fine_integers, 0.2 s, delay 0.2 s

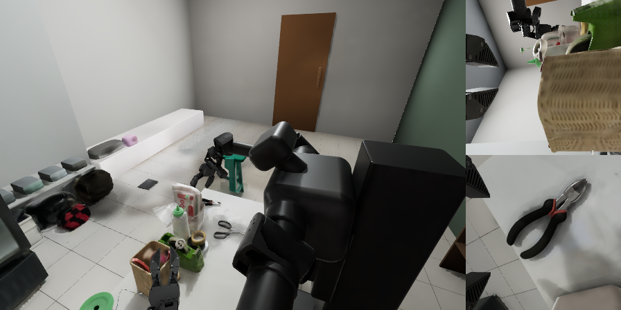R 556 -349 74, 37 17 -91, 38 87 31, 97. L 363 188 229, 59 -80 10, 79 59 13, 29. Camera -25 560 836, 33 -83 -45, -93 -37 0
55597,-34917,7356,6347,27186,3622,9658,36350,18821,22909,7665,12956,-6591,2944

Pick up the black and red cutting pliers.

52419,-33056,9132,-907,28516,885,8976,36377,18829,22918,7674,12971,-6593,2969
